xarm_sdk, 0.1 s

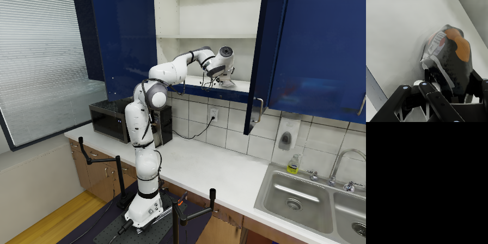R 652 -160 879, 78 25 -58, 61 -51 60, 52. Camera -631 -622 1138, 78 49 -39, 53 -85 0
arm.set_servo_cartesian([651.6, -159.5, 878.8, 134.0, -33.4, 79.8])
arm.set_gripper_position(510)

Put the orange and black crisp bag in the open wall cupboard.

arm.set_servo_cartesian([654.0, -154.1, 877.9, 132.6, -33.5, 81.4])
arm.set_gripper_position(136)
